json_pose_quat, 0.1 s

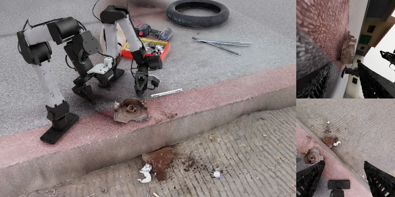R 279 -282 312, 48 -1 -88, -2 -100 1, 94. L 233 113 57, 27 -90 -34, 22 -29 93, 62. Camera 754 -940 881, -33 73 -59, 91 41 0
{"right": {"position": [0.279, -0.282, 0.312], "rotation": [0.005, 0.969, -0.010, 0.245], "gripper": 0.094}, "left": {"position": [0.233, 0.113, 0.057], "rotation": [0.571, 0.801, 0.171, 0.049], "gripper": 0.062}}

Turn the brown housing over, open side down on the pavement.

{"right": {"position": [0.279, -0.281, 0.312]}, "left": {"position": [0.230, 0.106, 0.068], "rotation": [0.598, 0.785, 0.159, 0.040], "gripper": 0.063}}
